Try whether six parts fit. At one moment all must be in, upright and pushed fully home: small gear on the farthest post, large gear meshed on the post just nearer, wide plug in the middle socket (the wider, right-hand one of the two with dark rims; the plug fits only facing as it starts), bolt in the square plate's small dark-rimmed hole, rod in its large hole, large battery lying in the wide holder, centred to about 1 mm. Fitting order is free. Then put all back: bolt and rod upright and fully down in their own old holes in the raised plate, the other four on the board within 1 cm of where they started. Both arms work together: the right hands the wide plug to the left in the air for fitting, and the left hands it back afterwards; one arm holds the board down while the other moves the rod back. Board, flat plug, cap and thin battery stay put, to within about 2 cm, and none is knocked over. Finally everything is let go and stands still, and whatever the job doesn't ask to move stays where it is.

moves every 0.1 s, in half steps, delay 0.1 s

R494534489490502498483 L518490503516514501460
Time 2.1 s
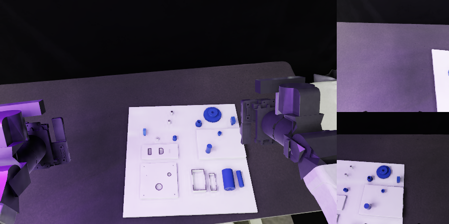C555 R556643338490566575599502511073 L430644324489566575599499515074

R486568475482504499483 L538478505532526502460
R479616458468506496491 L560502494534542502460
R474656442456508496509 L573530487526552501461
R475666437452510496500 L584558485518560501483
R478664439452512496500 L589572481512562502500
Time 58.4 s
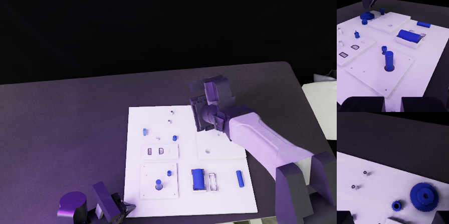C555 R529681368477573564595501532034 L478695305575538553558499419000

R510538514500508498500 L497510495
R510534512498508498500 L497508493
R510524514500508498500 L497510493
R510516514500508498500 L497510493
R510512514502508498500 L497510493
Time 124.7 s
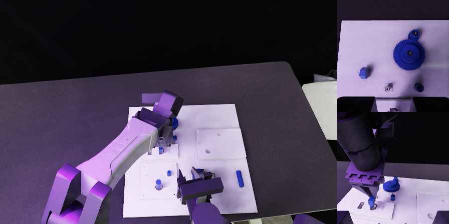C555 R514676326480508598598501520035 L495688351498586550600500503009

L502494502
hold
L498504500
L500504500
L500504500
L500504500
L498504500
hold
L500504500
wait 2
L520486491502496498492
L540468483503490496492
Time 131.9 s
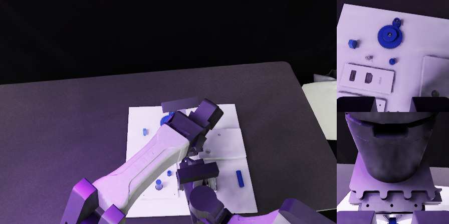C555 R513675335480508598598501520009 L511678339490586550598499520009

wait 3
L500498500500500500527
L500498500500500500527
L500498500500500500524
R500494502
R498490502 L500510500
R498488502 L500512500
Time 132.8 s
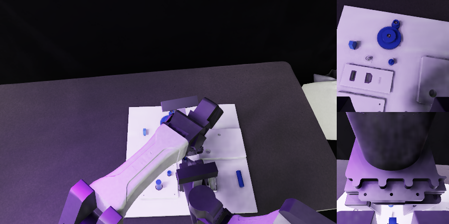C555 R513677334480511597598499520009 L512676339491585551598498520035

R498488502 L500510500
R498490502 L500510500
R498490502 L501472492500498500500
R500492502 L501432482503498496500
R500496502 L476416488512498492465
L450412493519498487465
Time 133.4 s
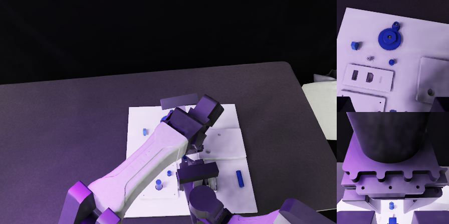C555 R513676335480509598598501520009 L511672339492585552598497521028

L408436490518500491479
L386460502516500493500
R533490506502500500491 L387490506514504499500
R565478514506500503491 L408506506512510500500
R600480532506500501491 L443510498514520500500
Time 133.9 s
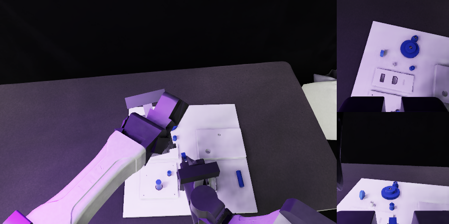C555 R515676335480509598598501520009 L492662335494582557597492523000

R608482546506500501491 L464504496519524497500
R592484577508498499491 L480496496521528496500
R576482599508494499491 L484492497523528496500
R564488617508494499491 L492490499525530496500
R558488630508494499491 L495494495525532496500
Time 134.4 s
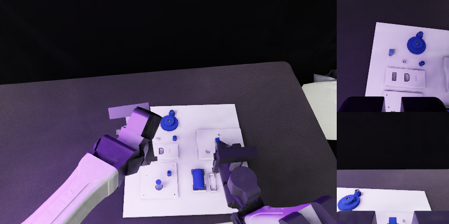C555 R541675349490507599600501510009 L484665330502578563599490509000

R553494623508496499491 L497496493525534496500
R553500613507496497491 L495496493527534497500
R541504589504496499491 L495494491529536497500
R532508569502498498491 L496494487529538497500
R518510548 L496492487531540495500
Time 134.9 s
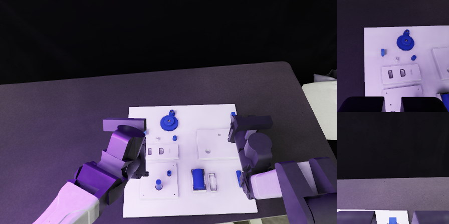C555 R555676372494504600600501506009 L482666325517570570599488488000

R510514536502498498491 L497492485531542495500
R504522521 L495494481533544498500
R506524513 L498496477535548498500
R505526507500498500491 L497502469537554498500
R503528505498498500491 L495510460539560499500
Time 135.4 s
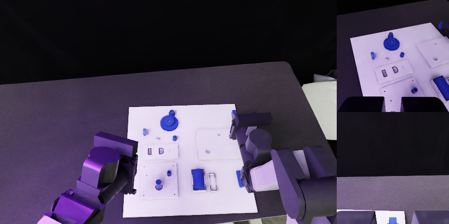C555 R557682376493505600600501507009 L480667320536557574592489463000

R502530500496500499491 L494518454536564500500
R502536498 L497524449535566500500
R502528498 L502518456535566500500
R502518498 L505512458537564498500
R502506498 L511522472531554499500
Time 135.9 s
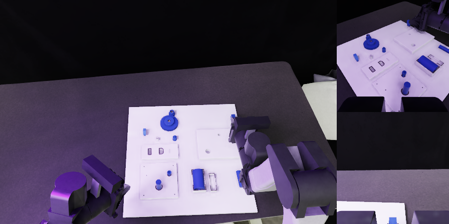C555 R557687376493507599600501507009 L476672310560545566575496434000

L514534480527542499500
R502506500 L512546488516528499500
R502508498 L507552493510518500500
R502508498 L502554490502510500500
R502506498 L500554488498506502500
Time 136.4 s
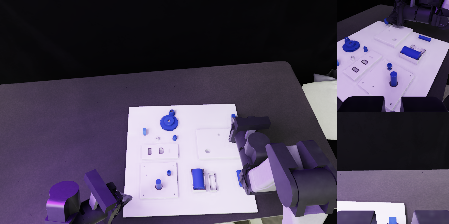C555 R557687376493506600600501507009 L477680306573540555560500420000

L498540489
L497524495
L498510500
L498506502
L496508499
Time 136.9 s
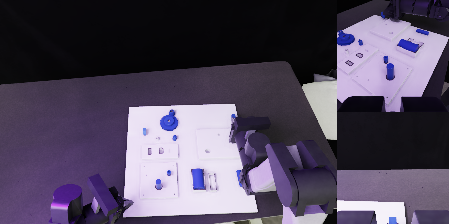C555 R557687376493507600600501507009 L478685305574541554559499419000

L496510497
L497510495
L498508498
hold
hold
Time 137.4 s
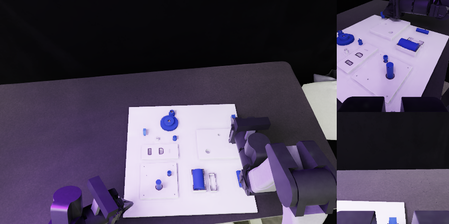C555 R557687376493507600600501507009 L477686305574541553559499419000

hold
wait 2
R500504500
R500508500
R500510500
R500510502498500500491
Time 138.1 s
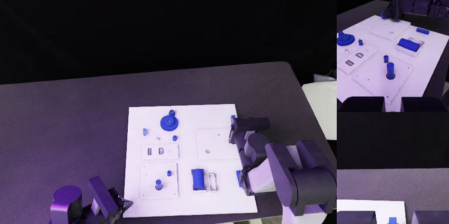C555 R557689375493508599600501507009 L477686305574540554559500419000

R500504502
R499504504
R499506504
R499510504
R500510502
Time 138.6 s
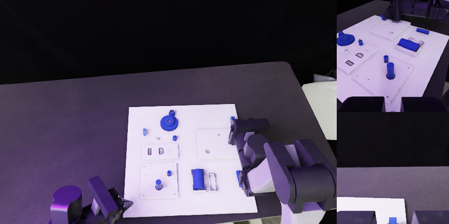C555 R557690375493507599600501507009 L477686305574540554559500419000

R500510502
R500510502
R500510502
R500510502
R500510502
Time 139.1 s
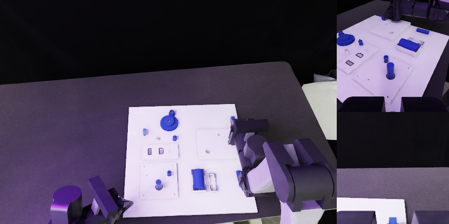C555 R557690375493506600600501507009 L477686305574540554559500419000

R500510502
R500510500
R500510500
R500510498
R500508498
R500508498
R500510498
R500510498
R498510498
R498510498
R498510498
R499510496
R499510496
R499510496
R498510498
R498510498
R498510498
R499510496
R499510496
R501510496
R501510496
R500508498
R500504498498500500526
R500498498498500500526
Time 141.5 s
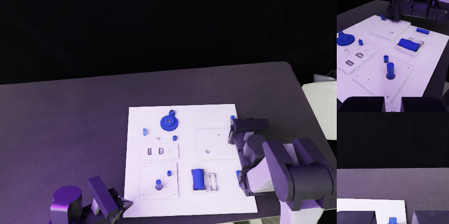C555 R557690376493506600600501507010 L477686305574540554559500419000

R502494500500500500524
R495480503
R491480503
R489480502
R491440494508496501500
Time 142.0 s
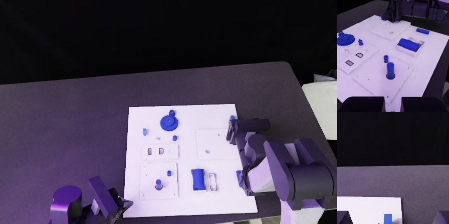C555 R559691376495508600600501505036 L477686305574540554559500419000

R492400486512496500500
R488390486512496500500
R483380493516496501500
R475366514524494500500
R472358521526494501500
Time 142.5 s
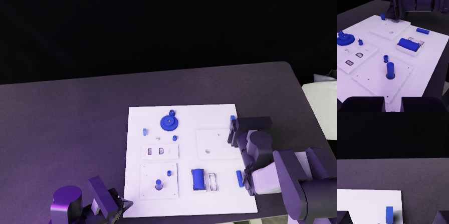C555 R558689371494519598600500506036 L477686305574541554559500419000

R466356529526494501500
R461352534526492501500
R454362532524490500515
R450376528520490500515
R447388523516490499509
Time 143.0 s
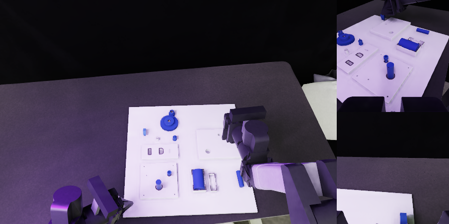C555 R552684371489528595599499512047 L477686305574541554559500419000

R445392523514490499500
R445388525514490499500
R444384529516490501500
R444394531514492500500
R442406530510492500500
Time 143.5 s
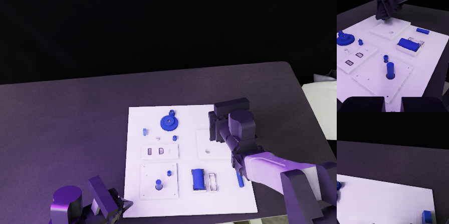C555 R542685369483543588598498520050 L477686305574541554559500419000

R439408532508490499500
R437408532508490501500
R437412533508490501500
R436420531506490501500
R434426529504490503500
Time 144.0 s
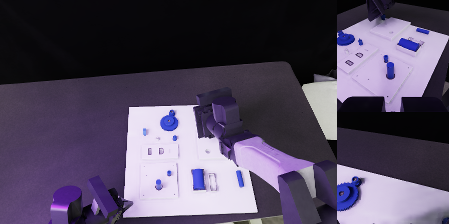C555 R531683368478557579596497529050 L477686305574541554559500419000

R434426531504490503500
R432424530503490505500
R429422532503490505500
R428428530503490505500
R426434527503490507500
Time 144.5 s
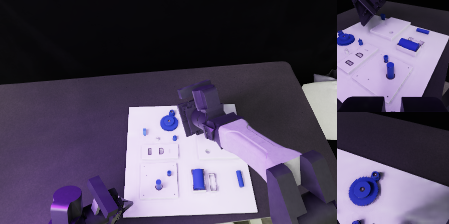C555 R521683367476571566593496537050 L477686305574541554559500419000

R424452525499490508500
R422466525497490508500
R430474526500492510500
R437478525504492511500
R450462532514496515500
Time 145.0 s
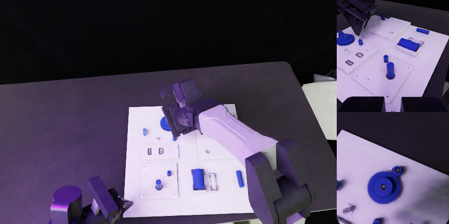C555 R512688364478584550590498544050 L477686305574541554559500419000

R455442545523498518500
R457426557531500522500
R456418565537500523500
R456418567537500523500
R456418567537500523500
